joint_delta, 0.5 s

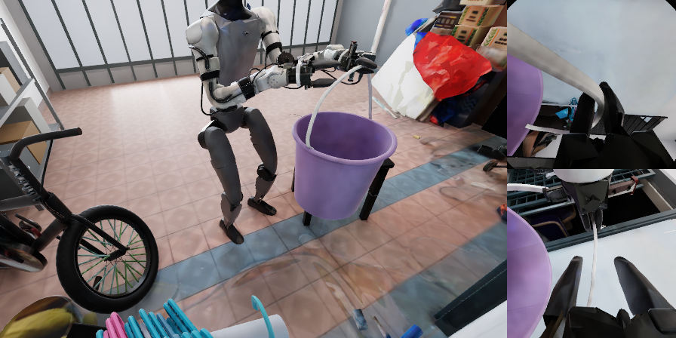R joints -37 -10 40 -14 -64 34 7, 360 23 948, 91 37 18, -7 -30 95, 45. L joints -66 -11 63 10 -81 67 36, 434 86 960, 86 -50 -1, 2 2 100, 7. Camera 618 -656 1147, -49 61 -62, 77 63 0

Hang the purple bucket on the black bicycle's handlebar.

R481509492528510493495499 L497498496501503500496493
